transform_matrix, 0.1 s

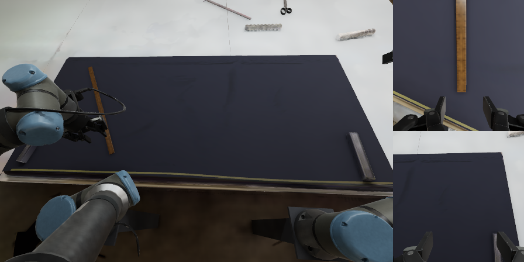R 370 -460 428, 50 2 -87, 1 -100 -1, 88. L 282 421 144, 0 0 -100, 48 -88 0, 56. Camera 13 -8 726, 47 7 -88, 5 -100 -5
right matrix: 0.868 0.008 0.496 0.370 0.000 -1.000 0.016 -0.460 0.496 -0.014 -0.868 0.428; gripper: 0.088
left matrix: 0.880 0.475 0.004 0.282 0.475 -0.880 -0.001 0.421 0.003 0.003 -1.000 0.144; gripper: 0.056

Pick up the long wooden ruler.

left matrix: 0.881 0.474 0.002 0.281 0.474 -0.881 -0.001 0.422 0.001 0.002 -1.000 0.096
